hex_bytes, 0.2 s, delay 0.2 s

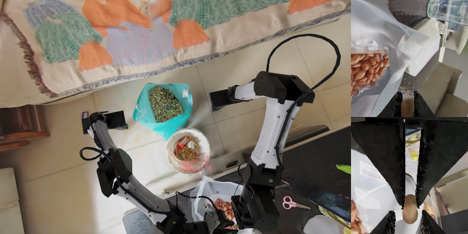R 201 616 -313, 99 15 2, 14 -83 -55, 26. L 230 611 -302, -2 56 -83, 11 -82 -56, 13. Camera 1168, 0 99 13, 100 0 0

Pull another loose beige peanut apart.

80C8028147F580C823C75800800800800800800E48
